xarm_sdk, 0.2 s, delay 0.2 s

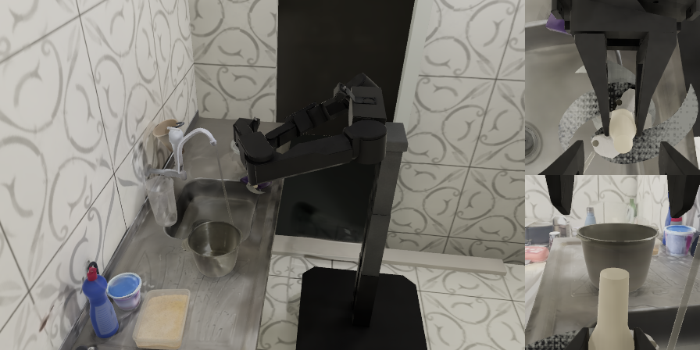R 413 -12 170, 17 98 7, 99 -17 1, 22. L 418 -6 244, -9 -37 -92, -99 17 2, 38. Camera 161 1562 1226, 11 -82 -56, -99 -14 0
right.set_servo_cartesian([413.4, -12.0, 170.1, 4.2, -85.9, -104.1])
right.set_gripper_position(183)
left.set_servo_cartesian([418.1, -6.2, 244.3, 178.6, -22.4, -99.2])
left.set_gripper_position(324)

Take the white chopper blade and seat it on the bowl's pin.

right.set_servo_cartesian([413.4, -12.0, 170.0, 3.9, -86.0, -103.8])
right.set_gripper_position(0)
left.set_servo_cartesian([416.5, -5.2, 219.2, 177.3, -22.5, -98.9])
left.set_gripper_position(322)
